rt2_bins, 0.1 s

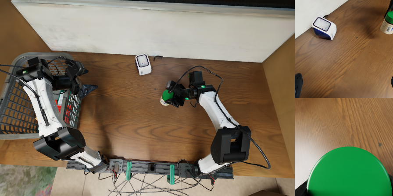R 370 -77 156, 16 69 -71, 96 -27 -3, 68. L 356 301 323, 49 -68 -54, -80 -60 3, 97. Camera 26 36 908, 40 0 -92, 6 -100 2

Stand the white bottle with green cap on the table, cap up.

0 126 122 123 124 127 129 97 125 138 132 136 125 134 0
